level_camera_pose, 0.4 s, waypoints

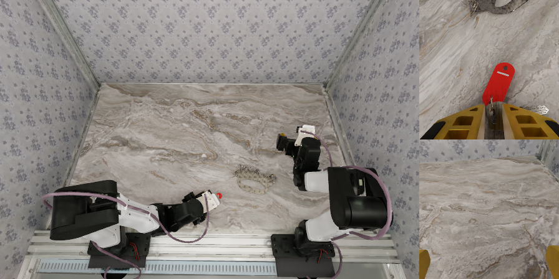R 334 782 496, 14 38 91, 99 -1 -14, 93. L -10 850 270, 55 61 57, 51 30 -81, 12. Camera 871, 0 85 53, 100 0 0
R583695374514538591599499486093 L497712318555561557551530419012

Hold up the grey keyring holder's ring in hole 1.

R583695374514538591599499486089 L497712318555561557551530419000
